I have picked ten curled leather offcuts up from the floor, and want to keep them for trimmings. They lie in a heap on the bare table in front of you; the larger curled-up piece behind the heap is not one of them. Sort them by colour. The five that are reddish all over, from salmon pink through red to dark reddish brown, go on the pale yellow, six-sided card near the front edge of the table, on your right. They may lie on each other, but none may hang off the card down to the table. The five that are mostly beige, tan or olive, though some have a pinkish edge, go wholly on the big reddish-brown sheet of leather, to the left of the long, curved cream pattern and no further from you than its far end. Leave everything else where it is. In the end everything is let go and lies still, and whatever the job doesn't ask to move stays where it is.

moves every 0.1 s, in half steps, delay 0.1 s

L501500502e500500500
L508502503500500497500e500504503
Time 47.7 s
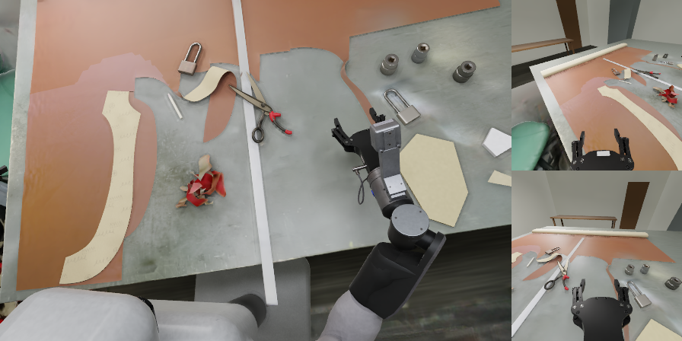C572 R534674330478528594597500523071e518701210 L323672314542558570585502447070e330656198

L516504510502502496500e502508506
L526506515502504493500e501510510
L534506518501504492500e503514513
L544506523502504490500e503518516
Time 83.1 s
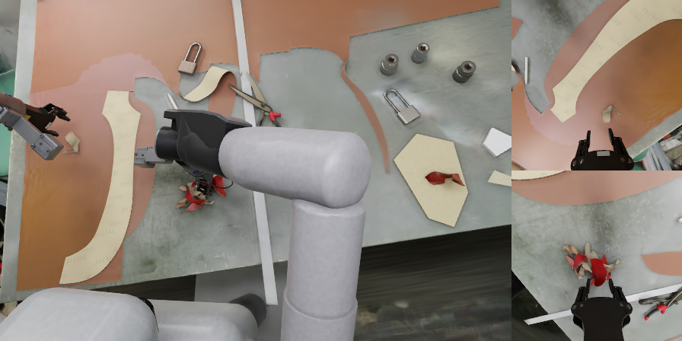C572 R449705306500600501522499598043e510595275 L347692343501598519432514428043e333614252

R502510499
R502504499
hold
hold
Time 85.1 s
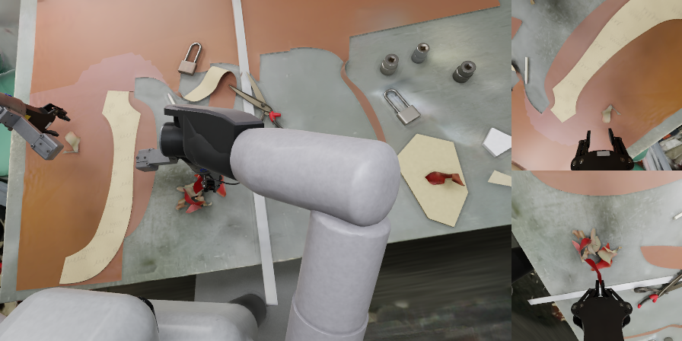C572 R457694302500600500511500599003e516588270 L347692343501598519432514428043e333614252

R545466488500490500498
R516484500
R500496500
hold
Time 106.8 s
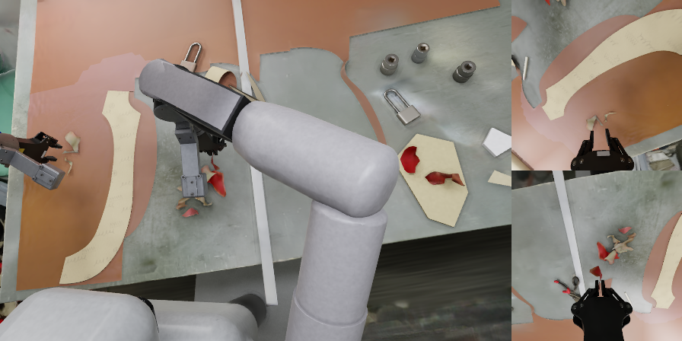C572 R456683318499600501400499503005e517592273 L347692324501597526447522418031e323624230

R575500507504518502496e548480473 L538508489
R573498506501516502496e545482472 L538510486494500500500
R576496509503516500496 L537510485494500500500
R572498507504516502496 L535508489494498500500
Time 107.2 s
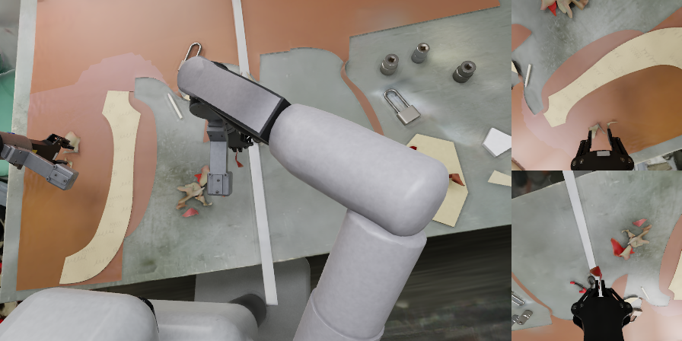C572 R471683319499600503401498513005e527590268 L355693323501597524448521417036e324623232

R572500504503516503496 L536510487
R573498506503516503496 L536510487496500501500
R575498507504516502496 L538510486493498501500e507482518
R572498507504516502496e559522474 L536510487493498501500
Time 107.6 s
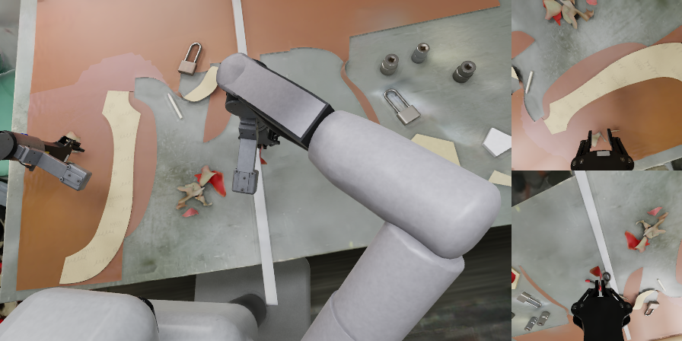C572 R485683320498600505403497523005e537591263 L362695320501598521450518415036e325622235

R570500506503516503496e560528475 L533506490
R569500504501516504496 L536506490497500500500
R571500503503514503496 L539506488494498500500
R574500503503514500496 L536508487
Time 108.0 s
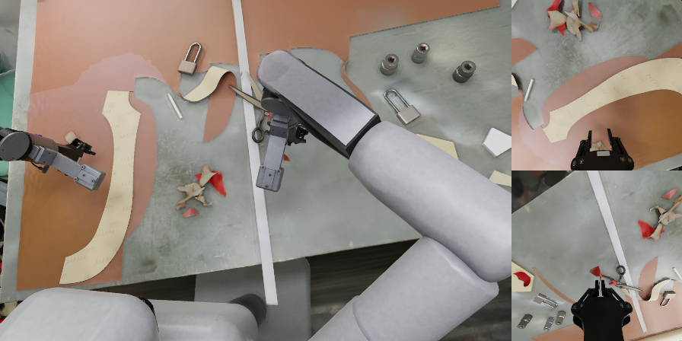C572 R499683321498600508406495533005e547594257 L369696319500598518452516414036e326619239

R572500502501516502496 L536508487496500501500
R572500502503516503496e548532467 L536508487
R575500505504516502496e550538466 L538508489496500501500
R569500501503516503496 L538508489494498500500e515480524
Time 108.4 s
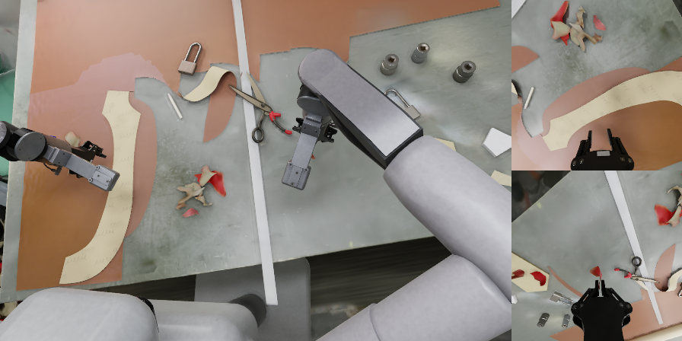C572 R514683322499599510409494542005e555598251 L376697317500599515453513413036e328617243

R571500500503516503496 L538508489
R574498500503516503496 L535506489496498501500
R574500500503516503496 L536506487
R574500500504516502496e531532468 L536508490496500501500
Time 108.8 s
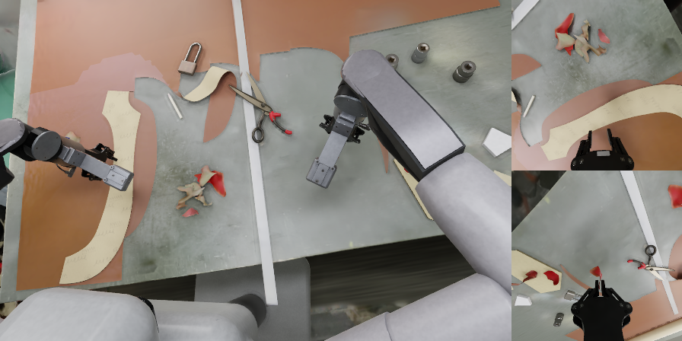C572 R528683322498599512414492551005e562603244 L383698315500599512455511411036e331614247

R575500499504516502496e530536467 L536508487494500500500
R570498499503516503496 L538508489
R571500497503516503496 L536508487497498500500
R572498499504514502496 L538508486494498500500e522478526
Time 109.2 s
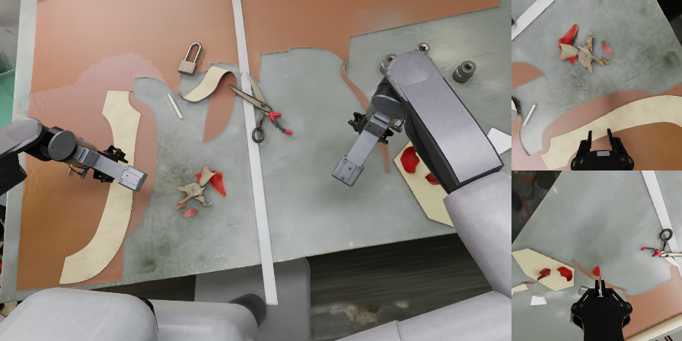C572 R542683322499599514420490559005e567608238 L390699313500600510456509411036e334612252

R576500496501516502496 L539508488e525476526
R574498497501516502496 L532504491497498503500
R574500497504516502496e515528477 L533504490
R576500496504516502496e515530477 L538504489494500500500
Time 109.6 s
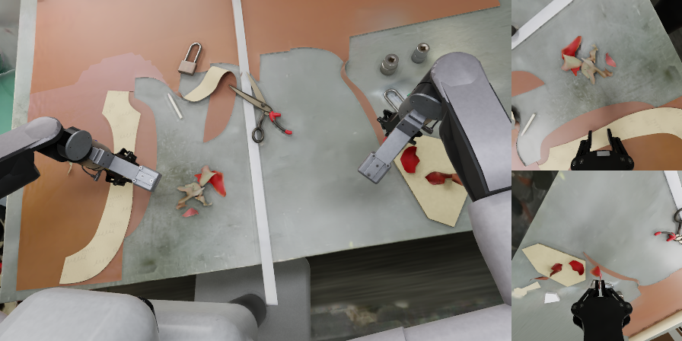C572 R556683322500599516426489567005e570612234 L397700311499600507458506409036e338609257

R571502494503516503496 L538506486494500500500
R573500496503516503496 L536506490496498501500
R573500496503516503496 L538504489497498500500
R573508496504516502496 L538504489496498498500e528484524
